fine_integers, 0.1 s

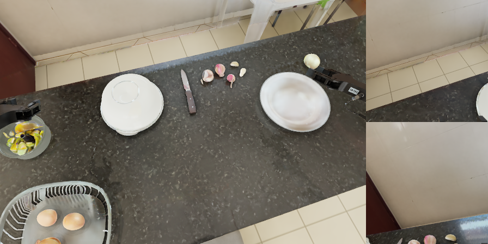R 435 -377 189, 89 32 -33, 19 -91 -37, 43. L 521 320 233, 71 -14 -69, -30 -95 -11, 45. Camera 199 57 645, 40 -12 -91, -29 -96 0
43490,-37664,18897,-22663,707,-14917,4295,52123,32046,23260,28249,-4969,12327,4455

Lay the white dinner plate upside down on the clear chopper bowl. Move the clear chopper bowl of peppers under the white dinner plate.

40820,-39701,17567,-22379,1945,-14120,3634,51881,32259,23175,28706,-5523,11720,3909
